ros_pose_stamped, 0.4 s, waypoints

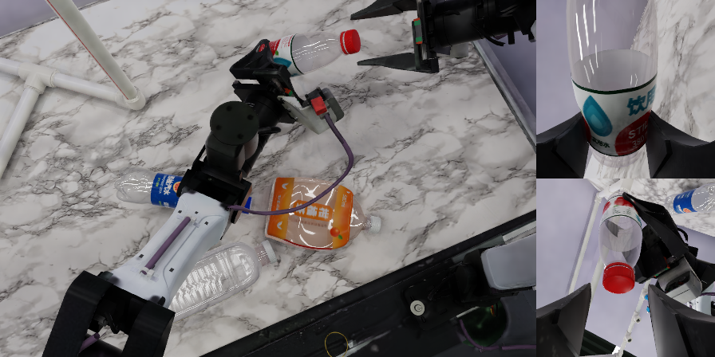R 378 -255 243, 41 69 -59, -91 25 -34, 57. L 440 -150 163, 62 -78 -8, -52 -32 -79, 49. Camera 135 -3 777, 22 -10 -97, -41 -91 0
right_pose: {position: {x: 0.3775, y: -0.2552, z: 0.2435}, orientation: {x: -0.597, y: 0.663, z: 0.133, w: 0.431}}
right_gripper: {position: 0.0570}
left_pose: {position: {x: 0.4405, y: -0.1498, z: 0.1627}, orientation: {x: -0.451, y: 0.581, z: -0.677, w: 0.006}}
left_gripper: {position: 0.0492}

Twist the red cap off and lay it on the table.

right_pose: {position: {x: 0.3796, y: -0.2554, z: 0.2398}, orientation: {x: -0.599, y: 0.665, z: 0.133, w: 0.425}}
right_gripper: {position: 0.0000}
left_pose: {position: {x: 0.4406, y: -0.1497, z: 0.1652}, orientation: {x: -0.450, y: 0.580, z: -0.679, w: 0.008}}
left_gripper: {position: 0.0061}
